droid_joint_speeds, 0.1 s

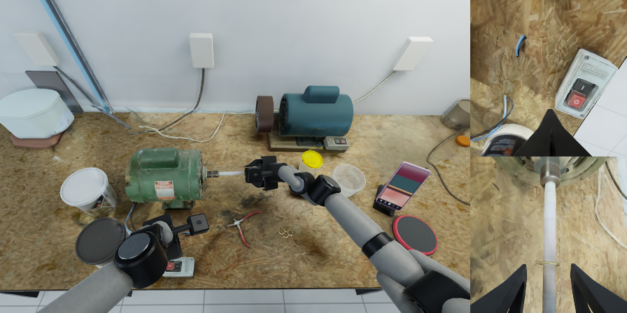R joints -24 8 -30 -68 -34 -11 -42, 582 71 96, 36 71 -60, 82 7 57, 40. L joints 7 83 -5 -148 -4 62 -59, 346 283 112, 10 -2 -99, -93 -36 -9, 0. Camera 180 128 721, 60 -2 -80, 0 -100 2

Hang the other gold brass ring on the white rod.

[0.08, 0.37, -0.21, -0.68, 0.28, 0.39, -0.07, 0.56, 0.00, 0.00, 0.00, 0.00, 0.00, 0.00, 0.00, 1.00]
